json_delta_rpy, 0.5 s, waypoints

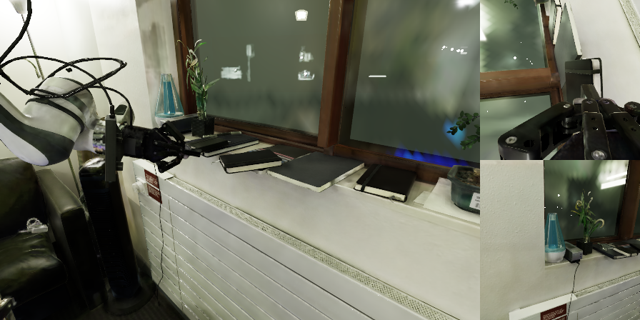R 544 -17 57, 66 -72 -21, -13 16 -98, 0. Camera 189 -489 250, 69 64 -34, 68 -74 -2

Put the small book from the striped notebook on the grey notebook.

{"arm": {"position": {"x": -6.2, "y": 0.1, "z": -5.4}, "rotation": {"roll": -0.5, "pitch": 0.4, "yaw": 0.4}}}
